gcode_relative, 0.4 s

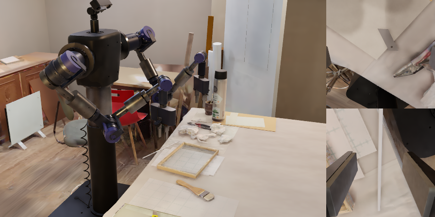R 336 -23 77, 0 0 -100, -92 39 0, 41. L 414 460 115, 0 -2 -100, 64 -77 2, 90. Camera 943 -1674 876, -32 88 -34, 94 34 0

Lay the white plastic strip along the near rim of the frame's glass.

T1 G91 G1 X-4.2 Y1.5 Z-2.7 A-0.1 B0.6 C-0.9 S40.2
